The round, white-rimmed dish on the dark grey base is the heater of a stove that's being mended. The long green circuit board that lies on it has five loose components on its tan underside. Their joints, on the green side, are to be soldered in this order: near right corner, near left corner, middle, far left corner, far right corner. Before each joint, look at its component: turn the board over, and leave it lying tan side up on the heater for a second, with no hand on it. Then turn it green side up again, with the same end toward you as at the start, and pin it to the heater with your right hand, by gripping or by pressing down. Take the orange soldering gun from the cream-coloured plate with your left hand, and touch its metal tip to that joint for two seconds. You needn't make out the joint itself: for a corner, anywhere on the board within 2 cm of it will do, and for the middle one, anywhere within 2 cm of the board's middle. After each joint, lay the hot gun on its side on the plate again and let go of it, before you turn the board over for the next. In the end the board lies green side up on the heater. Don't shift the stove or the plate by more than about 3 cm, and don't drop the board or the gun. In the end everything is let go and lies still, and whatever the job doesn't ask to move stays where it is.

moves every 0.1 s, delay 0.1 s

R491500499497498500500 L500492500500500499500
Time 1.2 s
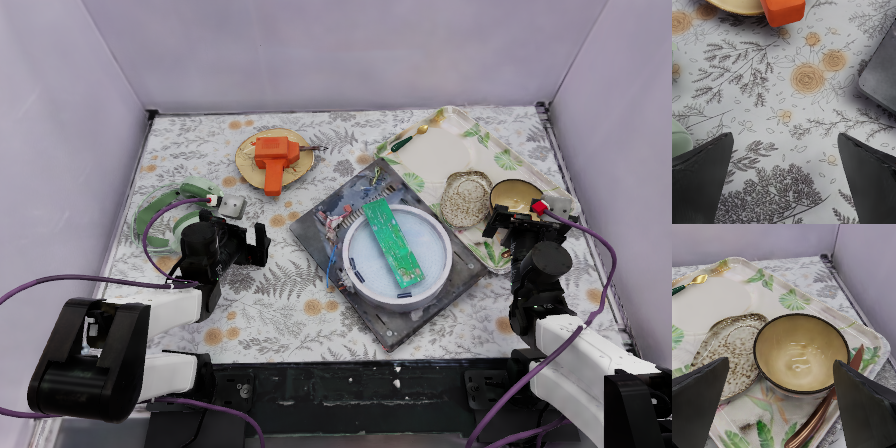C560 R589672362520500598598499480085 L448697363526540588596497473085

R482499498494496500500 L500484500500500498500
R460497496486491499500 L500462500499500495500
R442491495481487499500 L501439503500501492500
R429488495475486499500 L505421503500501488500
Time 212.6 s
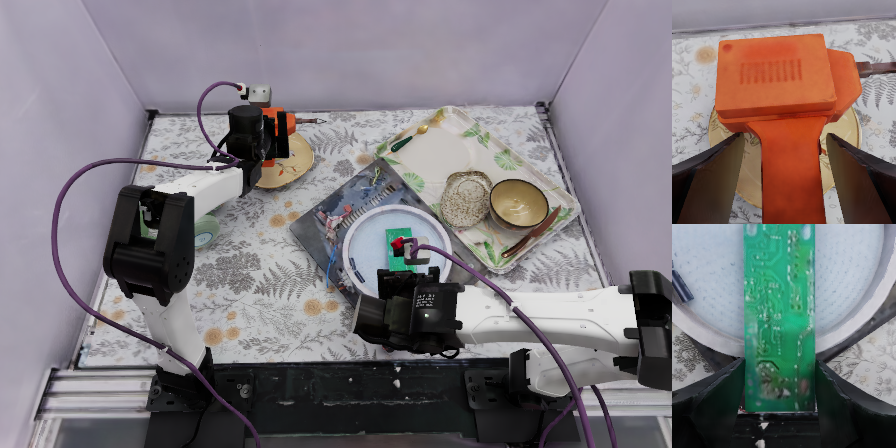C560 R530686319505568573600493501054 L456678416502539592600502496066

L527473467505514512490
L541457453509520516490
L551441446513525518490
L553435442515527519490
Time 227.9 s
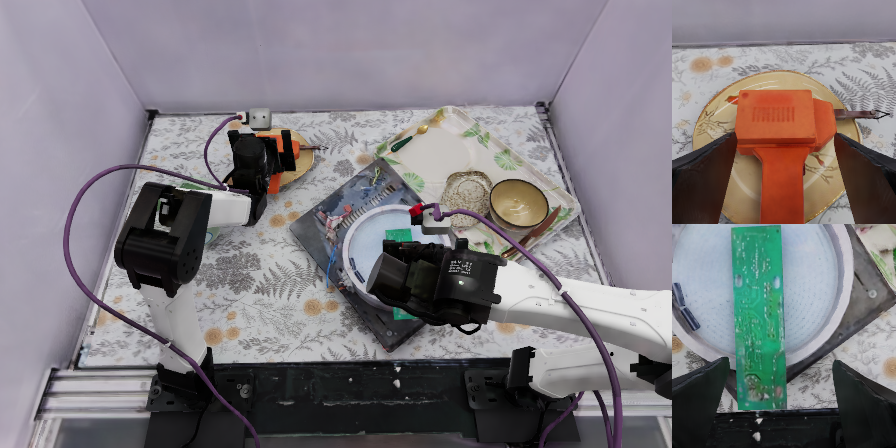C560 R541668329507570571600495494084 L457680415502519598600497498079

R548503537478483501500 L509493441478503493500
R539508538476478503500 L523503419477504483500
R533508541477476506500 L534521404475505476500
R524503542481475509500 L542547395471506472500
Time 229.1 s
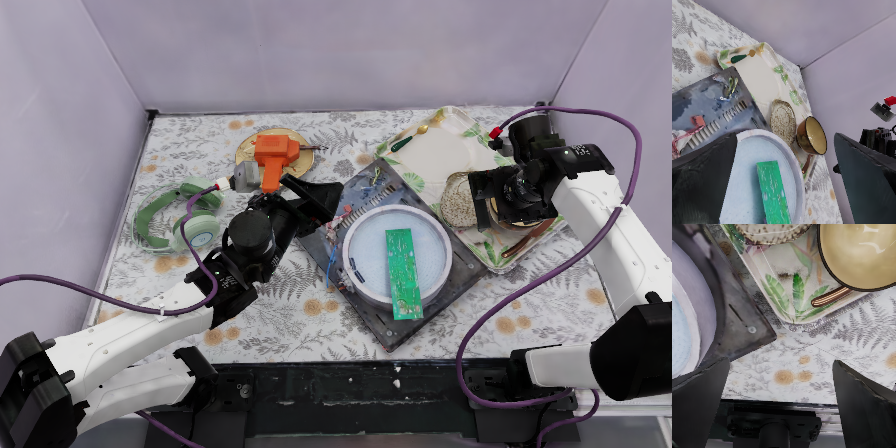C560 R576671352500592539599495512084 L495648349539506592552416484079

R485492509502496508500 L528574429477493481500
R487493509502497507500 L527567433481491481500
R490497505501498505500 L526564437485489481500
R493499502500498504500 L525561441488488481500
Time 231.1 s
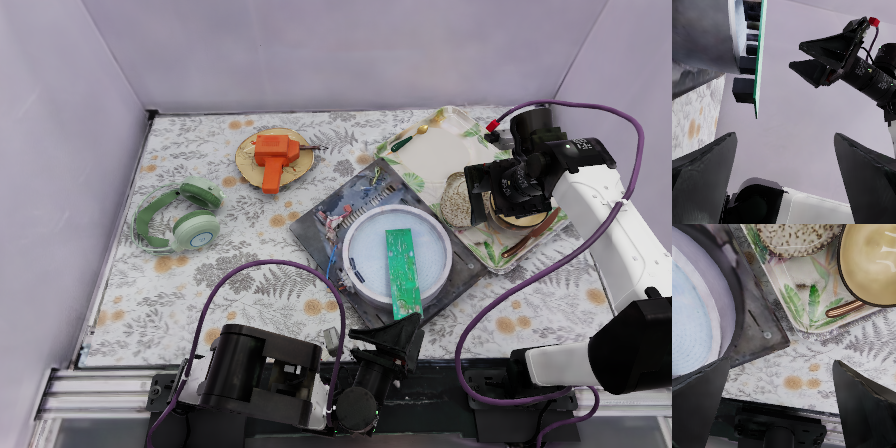C560 R572669354492591540599502516084 L531680306538500592479403509079

L494529501503501517500
L497525500503501515500
L499518500502500512500
L500513500502500510500
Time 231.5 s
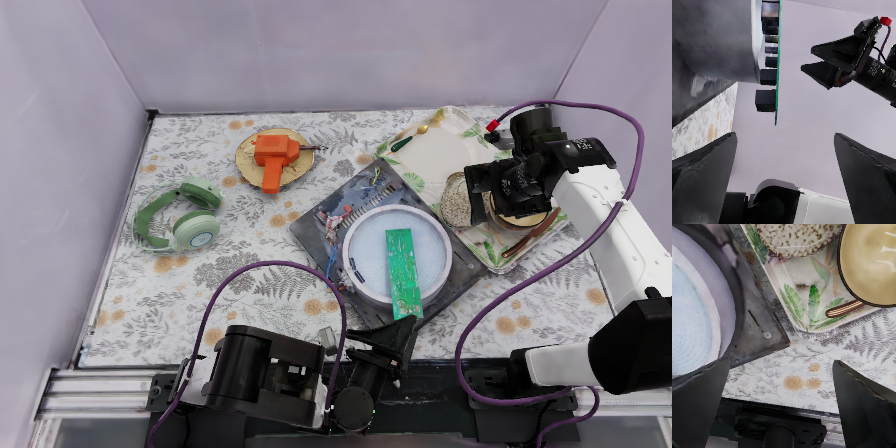C560 R572669354492591540599502516084 L529684306539501592485401508079

L500511500502500510500
L500510500502500508500
L499508500501500507500
L500505500501499505500
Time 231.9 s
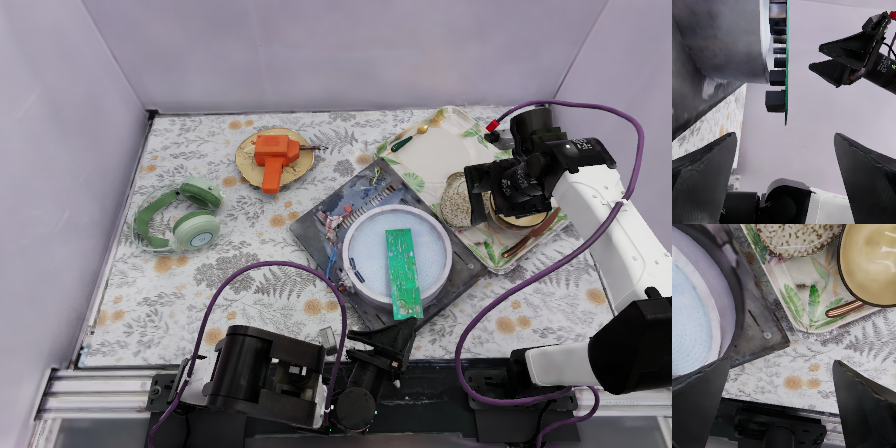C560 R572669354492591540599502516084 L529686306539503592491401507079

L499503500
hold
L500497500
L500496500
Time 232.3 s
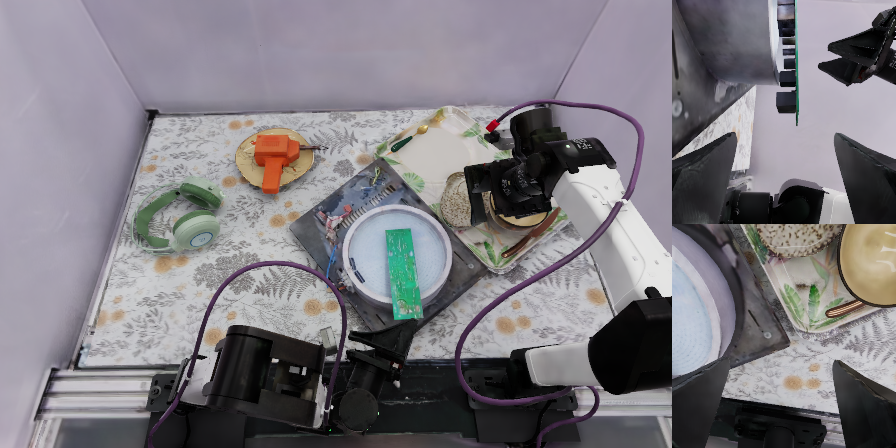C560 R572669354492591540599502516084 L529688306539504592496400506079

L501496500
L500496500
L500496500
L501496500
L500496500
L500496500
L500497503500500498468
L500497506499499498468
L500498512499499498476
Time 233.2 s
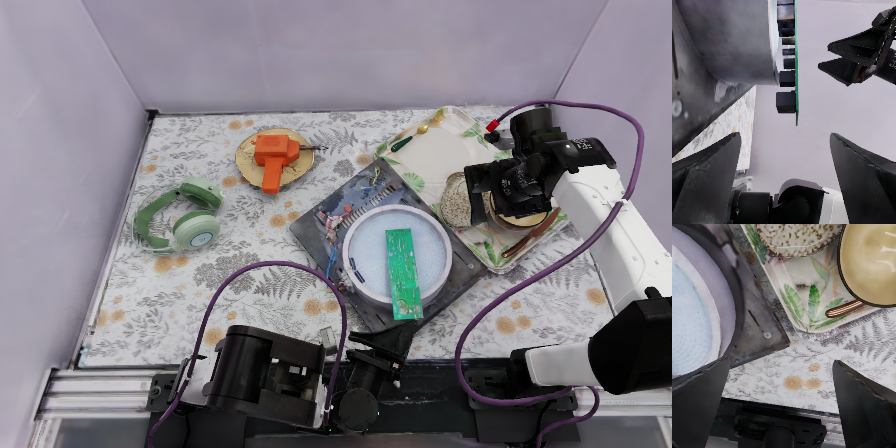C560 R572669354492591540599502516084 L529688306539504592495400506049

L500499518499498499500
L500499519
L501500517
L502500510
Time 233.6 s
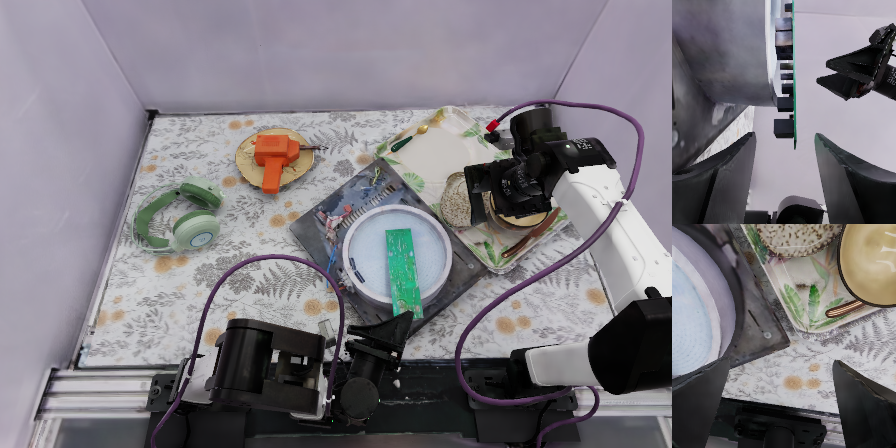C560 R572669354492591540599502516084 L528688312534504594495400506047

L503500506499502499500
L502500502
L502500501
hold
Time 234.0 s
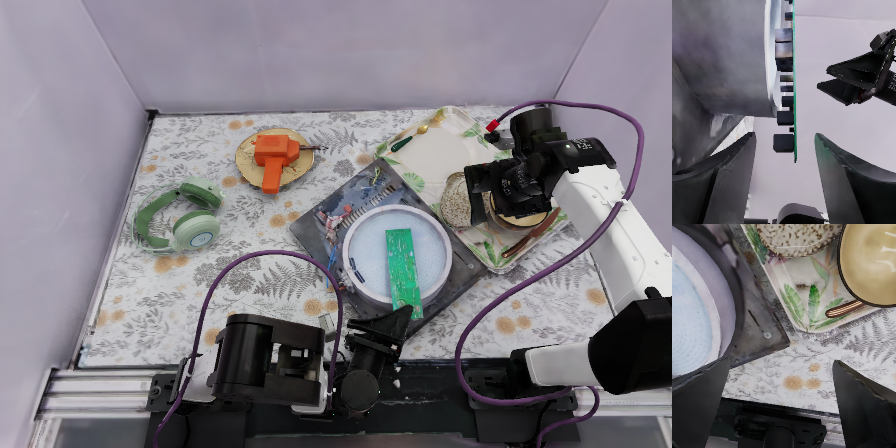C560 R572669354492591540599502516084 L528688314535504594495400506047

hold
hold
L501500500499501499460
L501500500499501499460
L501499500499501499462
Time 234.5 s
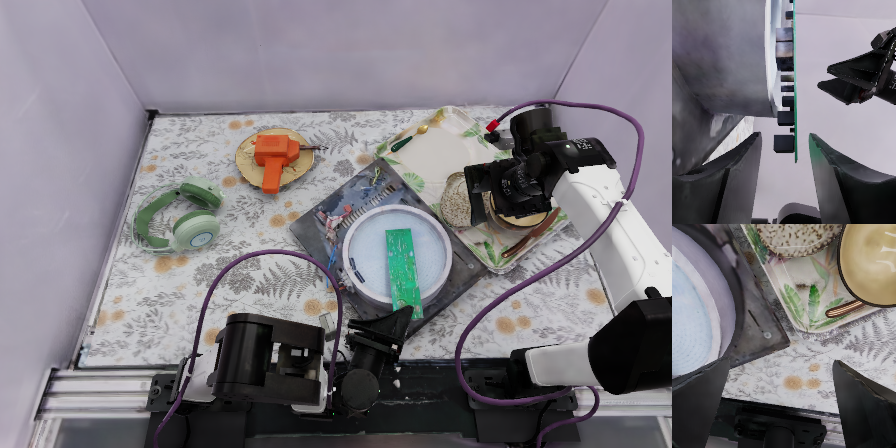C560 R572669354492591540599502516084 L529688314535504594494400506017

L500501500500501500484
L500501500500501500484
L500501500500500500484
hold
